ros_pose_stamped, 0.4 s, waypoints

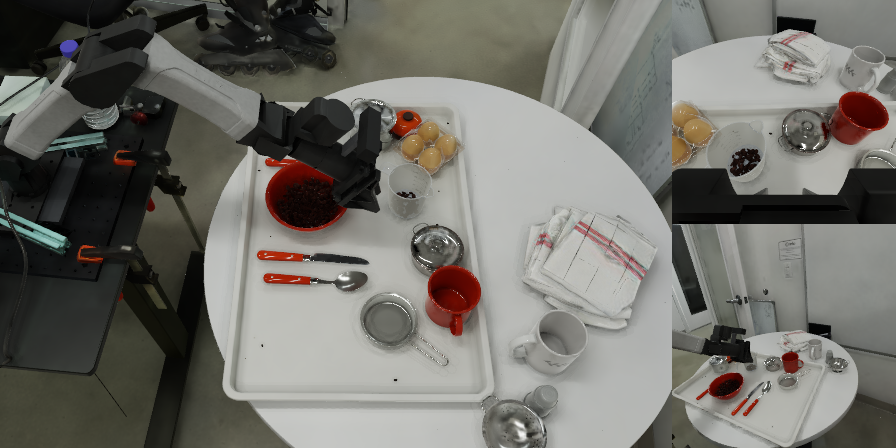R 613 28 119, 82 -3 -57, 1 -100 6, 37. Camera 599 -579 1030, -5 52 -85, 100 9 0
pose: {position: {x: 0.6130, y: 0.0283, z: 0.1191}, orientation: {x: 0.885, y: 0.017, z: 0.465, w: 0.024}}
gripper: {position: 0.0367}

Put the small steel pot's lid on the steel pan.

pose: {position: {x: 0.6630, y: -0.0043, z: 0.1165}, orientation: {x: 0.827, y: 0.035, z: 0.560, w: -0.017}}
gripper: {position: 0.0362}
